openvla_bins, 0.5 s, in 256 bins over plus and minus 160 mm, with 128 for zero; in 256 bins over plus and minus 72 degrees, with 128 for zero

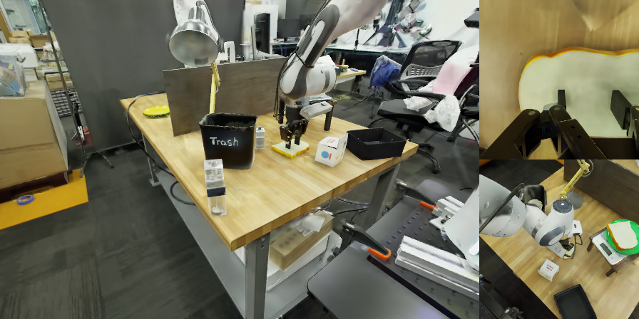R 212 -59 952, 3 87 49, -78 32 -53, 50. Camera 445, -2 -87 -49

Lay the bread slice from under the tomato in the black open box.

100 160 72 125 114 117 144
